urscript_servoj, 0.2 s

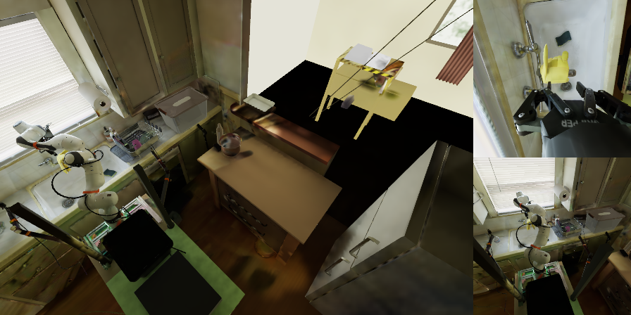R joints -37 51 80 -64 -57 79 -60, 691 29 284, -1 -12 -99, -100 7 0, 62. Camera -1226 -92 1649, 43 -48 -77, -74 -67 0
servoj([-0.6487, 0.8868, 1.3996, -1.1247, -0.9919, 1.3712, -1.0516])
rq_move(66)

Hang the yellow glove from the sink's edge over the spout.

servoj([-0.9193, 0.8102, 1.5296, -1.3823, -0.9157, 1.4161, -0.9326])
rq_move(34)
